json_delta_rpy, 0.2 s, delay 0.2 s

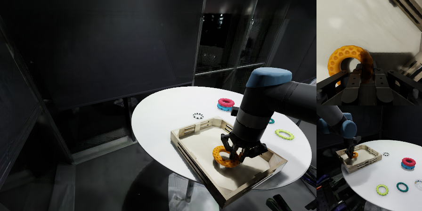R 417 179 49, -1 0 -100, -82 -58 1, 15. Camera 292 558 430, 76 -43 -49, -50 -87 -2

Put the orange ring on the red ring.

{"arm": {"position": {"x": 3.2, "y": -3.6, "z": 6.3}, "grip": 0.00}}
